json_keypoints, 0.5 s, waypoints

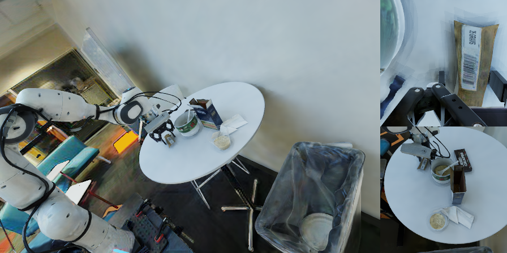R 522 92 8, 0 0 -100, -94 33 0, 60. Camera 239 -762 519, 39 77 -50, 60 -63 -50
{"arm": {"points": [522.1, 92.5, 128.2, 559.6, 79.2, 8.2, 484.5, 105.5, 8.2]}}

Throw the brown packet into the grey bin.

{"arm": {"points": [520.6, 92.9, 129.3, 557.9, 79.7, 9.2, 482.8, 106.0, 9.3]}}
